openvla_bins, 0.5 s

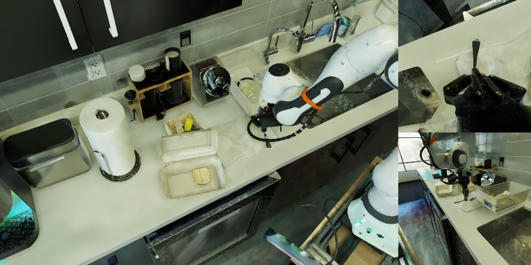R 271 -17 1367, 2 56 83, -99 15 -8, 7. Camera 1164, 0 -59 -81

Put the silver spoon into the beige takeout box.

128 129 129 128 127 129 0
